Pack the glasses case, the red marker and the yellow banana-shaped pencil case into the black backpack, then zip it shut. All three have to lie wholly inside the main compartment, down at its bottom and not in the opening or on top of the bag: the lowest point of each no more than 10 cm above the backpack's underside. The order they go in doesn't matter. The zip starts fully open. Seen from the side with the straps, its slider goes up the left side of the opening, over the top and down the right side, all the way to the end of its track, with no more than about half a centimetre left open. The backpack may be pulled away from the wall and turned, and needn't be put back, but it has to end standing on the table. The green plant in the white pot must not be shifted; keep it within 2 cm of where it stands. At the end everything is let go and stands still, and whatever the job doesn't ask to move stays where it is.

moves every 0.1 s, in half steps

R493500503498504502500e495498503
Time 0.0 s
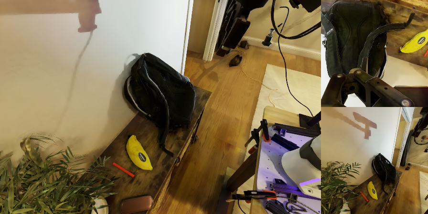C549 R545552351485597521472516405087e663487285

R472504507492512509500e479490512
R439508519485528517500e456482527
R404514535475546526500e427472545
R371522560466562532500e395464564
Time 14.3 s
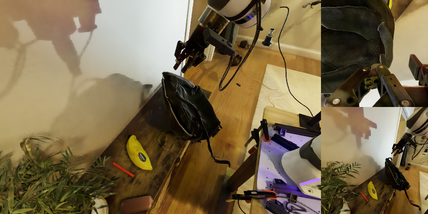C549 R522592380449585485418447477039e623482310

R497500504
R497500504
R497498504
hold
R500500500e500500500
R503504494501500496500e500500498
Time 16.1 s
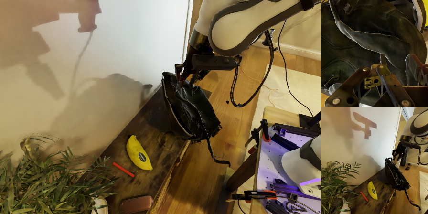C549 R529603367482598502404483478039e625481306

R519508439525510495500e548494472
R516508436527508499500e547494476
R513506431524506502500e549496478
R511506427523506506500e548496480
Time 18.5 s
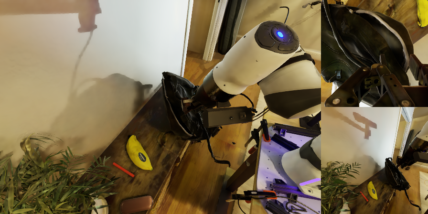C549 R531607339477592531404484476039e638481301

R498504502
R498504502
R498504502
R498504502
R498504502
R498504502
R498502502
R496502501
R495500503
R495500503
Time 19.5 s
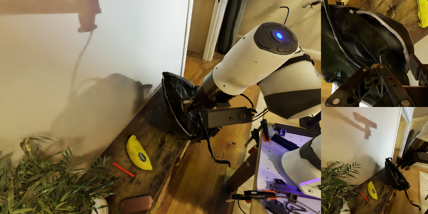C549 R531608339477592531404484476039e638481301

R495498503
R495498503
R497498504
hold
hold
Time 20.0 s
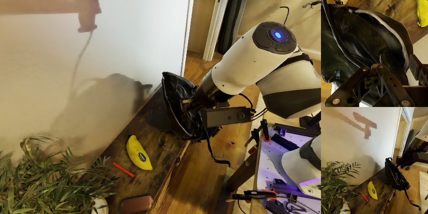C549 R530608339477592531404484476039e637481301

hold
hold
R495524507500500500460
R485550514500498500460
R478572520500496500463
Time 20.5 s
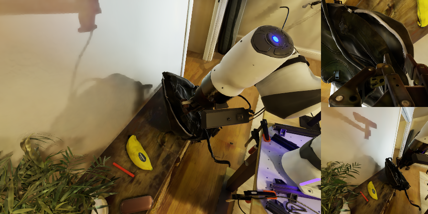C549 R530610340476592532404484475022e633481302

R472586521498494500472
R467590522498494498482
R466590520498494498491
R466580518
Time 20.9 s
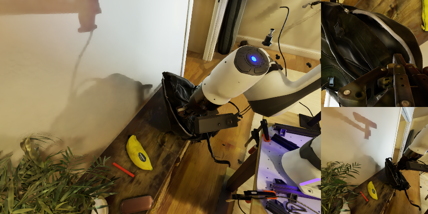C549 R527623344476592531405484472000e619483308

R469570515
R467560512
R465554512
R459546511
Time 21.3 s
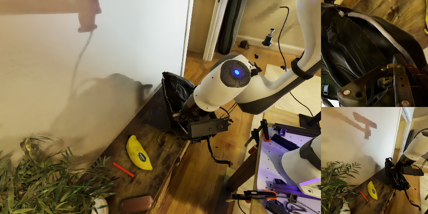C549 R524632346476592531405485472000e608486313

R454542508
R448538505
R445536502
R441514489
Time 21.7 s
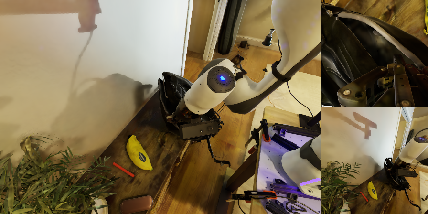C549 R518637348477592531405485472000e600490315

R439494477
R446456460
R458424450
R473402448
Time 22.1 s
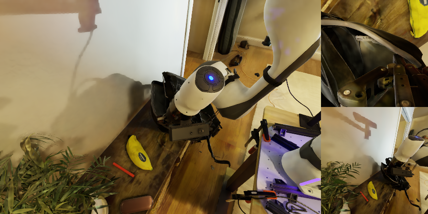C549 R509634343475593528405482473000e598491314

R487386449505498497500
R505408464505498495500
R523440476505498495500
R531470487505498495500
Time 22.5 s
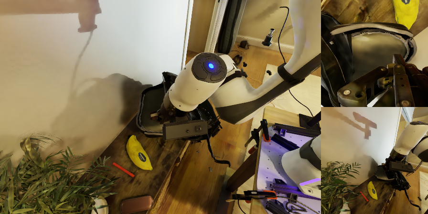C549 R504622338473592529406481473000e605487310

R532488492503498492500
R527492495503498492500
R523492494503498492500
R520488493
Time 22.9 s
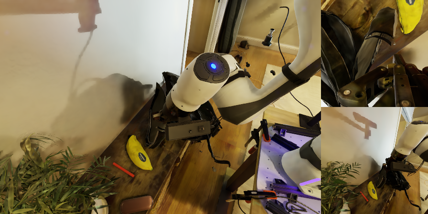C549 R507622338475592530405483473000e606486309

R514488492
R507490495
R502496498
R500500500
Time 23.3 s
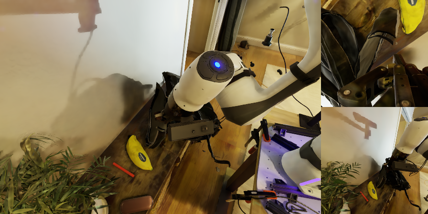C549 R508621337476592530405485472000e609485308

R498504500
R498504502
R496504501
R496504501
R496504501
R496504501
R496504501
R496504501
R496504501
R496502501
R496502501
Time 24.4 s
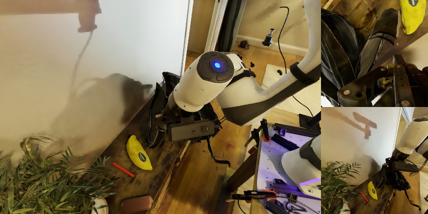C549 R509621337476592530405485472000e609485308

R494500501
R496500501
R496500501
hold
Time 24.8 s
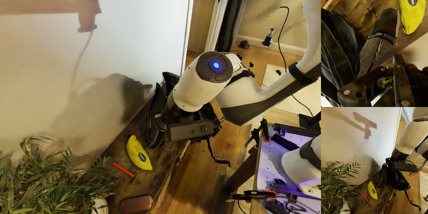C549 R508621337476592530405485472000e608486308

hold
hold
hold
R481514482500488498536
R459528466499476496536
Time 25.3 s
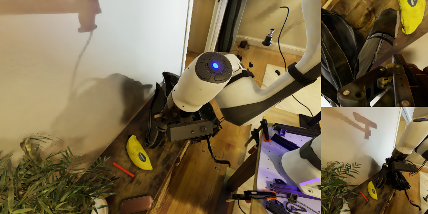C549 R507622337476592530406485470006e607486308

R451534458499472494534
R438542450499466494524
R431548445499462494516
R436544450499466494507
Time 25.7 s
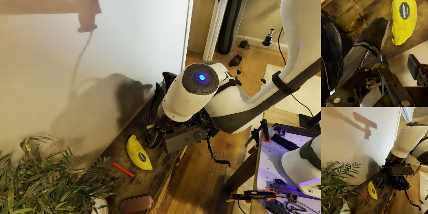C549 R500627330476593527411489456035e600489310

R432546449499464494500
R428546448499462494500
R435540454499464496500
R436546452501464494500
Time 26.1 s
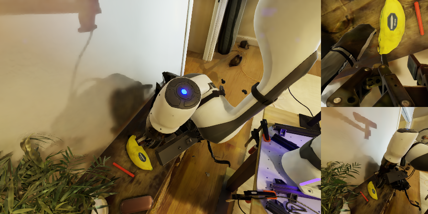C549 R492633323475594523420493441035e591494311

R434554449501460494500
R443548455501466496500
R444558459501470496500
R448568464502472498500
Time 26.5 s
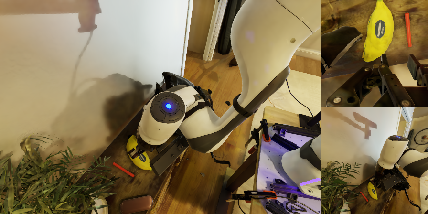C549 R485641317475595520430496429035e583501312

R449568466502474498500
R451578467502476498500
R452580471500476500500
R454576475502478500500
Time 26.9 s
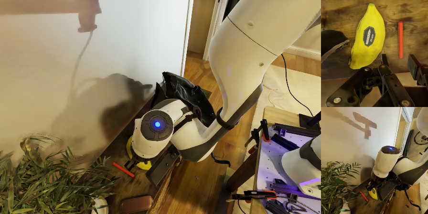C549 R480652312476595518438499422035e575509313

R462556485502482502500
R466546488502484502500
R470538488502486502500
R471532491501486504500
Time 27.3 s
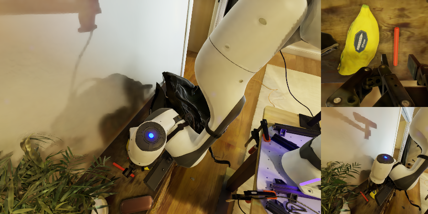C549 R477660309476596517443500418035e569516313

R475528491501488504500
R479524492499490504500
R481520492500490502500
R483516493500490502500
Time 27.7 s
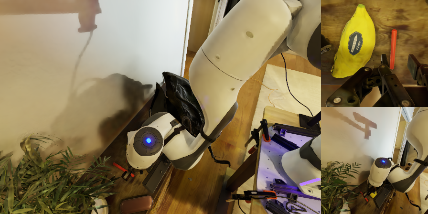C549 R475664308475596517446501416035e567520312

R483514493499492504500
R483514491499492504500
R485512491499492504500
R489508494499494504500
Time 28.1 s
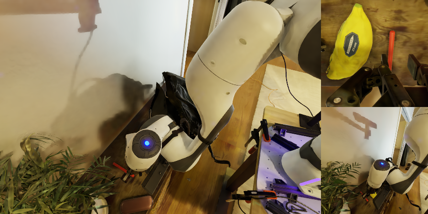C549 R474666307475596516448501415035e565522312

R490502498499494504500
R492498499501496504500
R492496501
R492494499
